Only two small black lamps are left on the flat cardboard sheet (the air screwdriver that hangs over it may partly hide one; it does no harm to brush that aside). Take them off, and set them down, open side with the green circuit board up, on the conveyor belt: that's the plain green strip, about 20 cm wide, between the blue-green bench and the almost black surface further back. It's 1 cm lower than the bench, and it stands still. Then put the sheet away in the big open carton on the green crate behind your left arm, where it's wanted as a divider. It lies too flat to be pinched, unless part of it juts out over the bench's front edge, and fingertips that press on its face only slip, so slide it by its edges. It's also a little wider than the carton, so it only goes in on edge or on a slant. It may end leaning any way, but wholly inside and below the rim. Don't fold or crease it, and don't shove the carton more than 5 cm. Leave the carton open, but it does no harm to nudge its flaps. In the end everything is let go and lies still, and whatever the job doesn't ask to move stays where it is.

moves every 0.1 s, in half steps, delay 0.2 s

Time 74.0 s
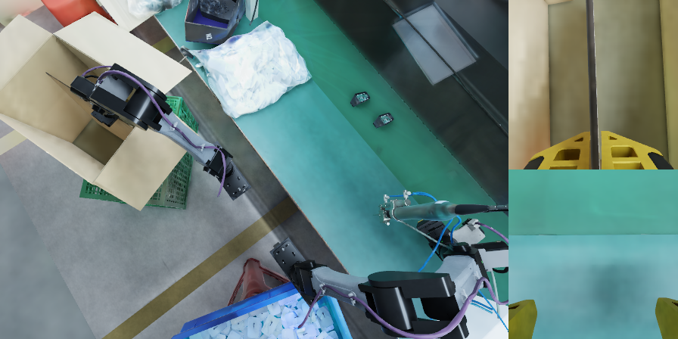C578 R646696239538587530560502420074 L363713347453588511553518583007

hold
hold
hold
hold
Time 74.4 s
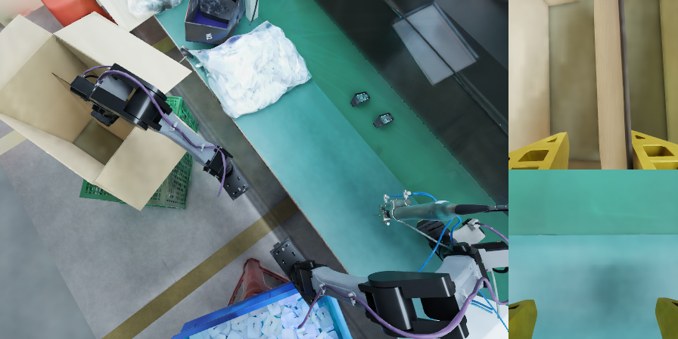C578 R646696239538587530560502420074 L363713347453587511553518583032

hold
L506496506
L511490514
L517482525
L521474532
L524440532
L523404528
L527360515
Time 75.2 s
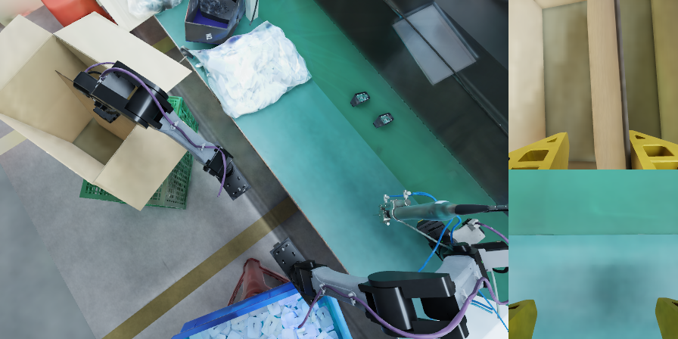C578 R646696239538587530560502420074 L366713351454588512555518582032

L528324505500494506500
L541314487500494506500
L555324473
L561358464496496496500
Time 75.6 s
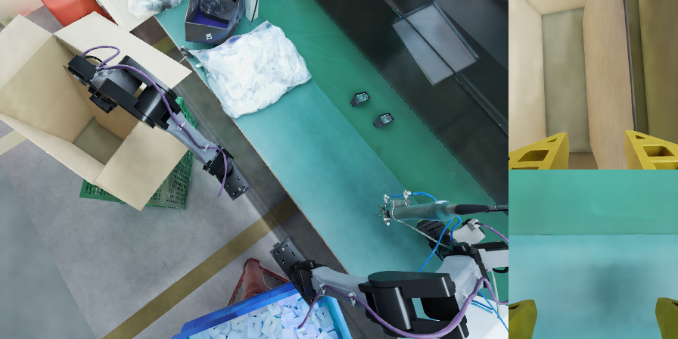C578 R646696239538587530560502420074 L369698355453587513555517582032

L561384464494496494500
L551414471494496494500
L544434476494496494500
L531450483
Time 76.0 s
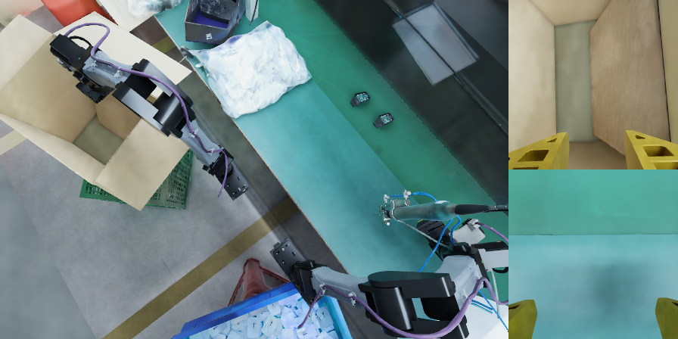C578 R646696239538587530560502420074 L375678353452587513554517582032

L521456487
L515458490
L511456491
L510456493
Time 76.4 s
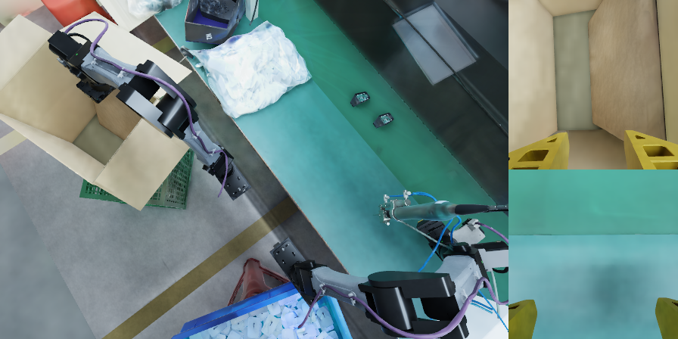C578 R646696239538587530560502420074 L378676351455589511555517582032

L510456493500498506500
L507460496501498507500
L504472496
L501490496
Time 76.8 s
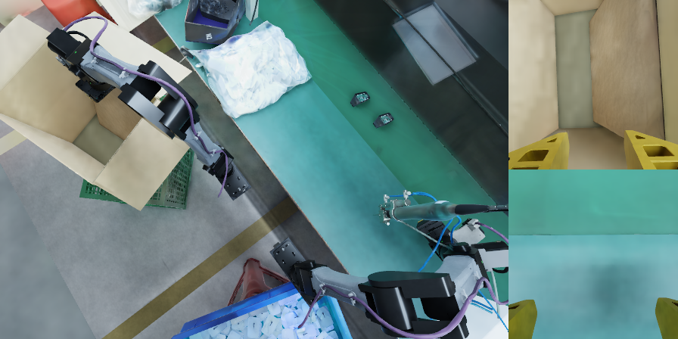C578 R646696239538587530560502420074 L379673351454588511554518582032

L500504497
L500508500
L499508501
L499508501
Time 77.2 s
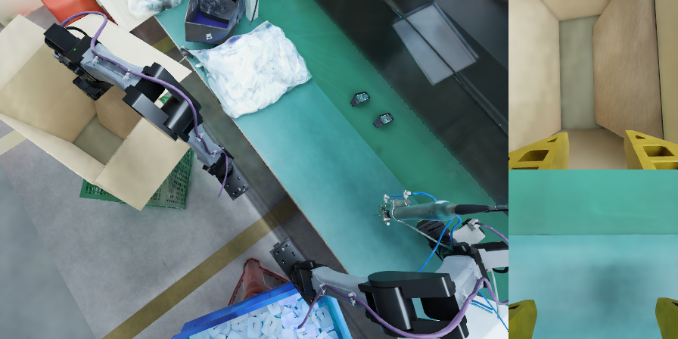C578 R646696239538587530560502420074 L379669350452587511553518583032

L499506501
L499506501
L499506501
L499506501
L499506501
L499506501
L499506501
L499506501
L499506501
L499506501
L499506501
L499506501
L499506501
L499506501
L499506501
L499506501
L499504501
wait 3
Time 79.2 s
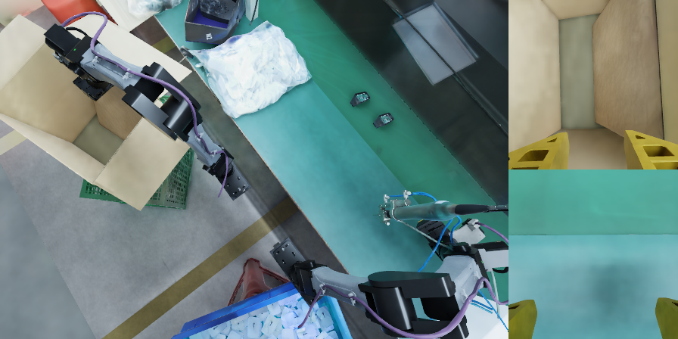C578 R646696239538587530560502420074 L379670350453587511553519583032

hold
hold
hold
hold
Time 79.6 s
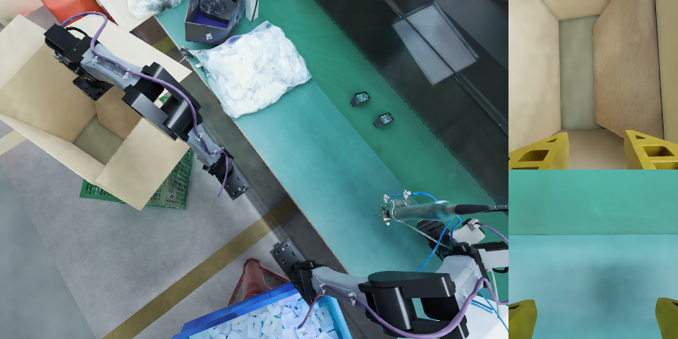C578 R646696239538587530560502420074 L379670350452587511553519583032

done
